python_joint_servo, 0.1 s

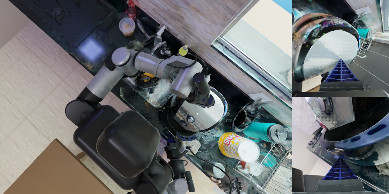R joints 50 -16 -31 -138 -108 71 -133, 175 -208 262, 65 66 -37, 40 -71 -58, 0. L joints -105 26 -48 -78 90 76 -7, 384 -202 481, 18 -60 -78, 27 -74 62, 0. Camera 161 -4 1153, 10 7 -99, 66 -75 1
right.servo_j([0.865, -0.284, -0.536, -2.405, -1.880, 1.244, -2.317])
right.gripper.move(0.000)
left.servo_j([-1.831, 0.458, -0.837, -1.359, 1.575, 1.319, -0.129])
left.gripper.move(0.000)

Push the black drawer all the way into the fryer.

right.servo_j([0.831, -0.296, -0.484, -2.423, -1.829, 1.123, -2.262])
left.servo_j([-1.830, 0.454, -0.843, -1.355, 1.574, 1.321, -0.129])
